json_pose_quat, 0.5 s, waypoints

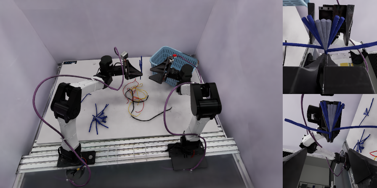R 370 -145 256, 40 91 10, 21 1 -98, 84. L 377 -79 253, 9 -100 -2, -16 -3 99, 3. Camera -186 -46 864, 57 -4 -82, -8 -100 -1
{"right": {"position": [0.370, -0.145, 0.256], "rotation": [0.708, -0.667, 0.074, -0.219], "gripper": 0.084}, "left": {"position": [0.377, -0.079, 0.253], "rotation": [0.694, 0.714, -0.027, 0.090], "gripper": 0.003}}

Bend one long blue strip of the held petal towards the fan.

{"right": {"position": [0.372, -0.095, 0.258], "rotation": [0.706, -0.666, 0.105, -0.215], "gripper": 0.085}, "left": {"position": [0.373, -0.081, 0.257], "rotation": [0.696, 0.712, -0.036, 0.085], "gripper": 0.000}}
